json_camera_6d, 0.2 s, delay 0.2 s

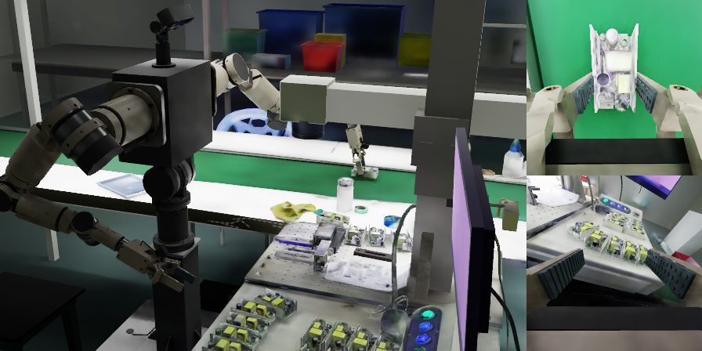R -180 264 1481, 87 47 -18, -22 5 -97, 76. L 399 -24 2477, 24 94 25, -34 32 -88, 49. Camera 833, 0 -94 -34
{"right": {"position": [-0.180, 0.264, 1.481], "rotation": [0.447, -0.883, -0.144, -0.225, 0.046, -0.973], "gripper": 0.076}, "left": {"position": [0.399, -0.024, 2.477], "rotation": [0.909, -0.132, -0.395, -0.338, 0.322, -0.885], "gripper": 0.049}}

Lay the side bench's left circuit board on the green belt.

{"right": {"position": [-0.180, 0.264, 1.481], "rotation": [0.447, -0.883, -0.144, -0.225, 0.046, -0.973], "gripper": 0.076}, "left": {"position": [0.399, -0.020, 2.478], "rotation": [0.909, -0.132, -0.396, -0.339, 0.322, -0.884], "gripper": 0.006}}
